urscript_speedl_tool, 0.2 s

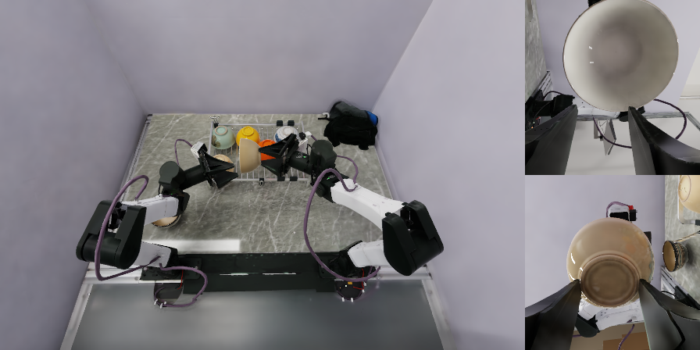R 18 596 426, -86 9 50, 5 99 -10, 61. L -88 622 388, 91 -10 41, -13 -99 5, 54. Camera 855, 2 86 51, 100 -2 0

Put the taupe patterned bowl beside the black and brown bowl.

speedl(in_tool([-0.002, -0.007, -0.003, 0.03, -0.01, 0.02]), a=5) # right
rq_move(121) # right
speedl(in_tool([-0.001, -0.001, -0.003, 0.02, 0.00, 0.01]), a=5) # left
rq_move(96) # left
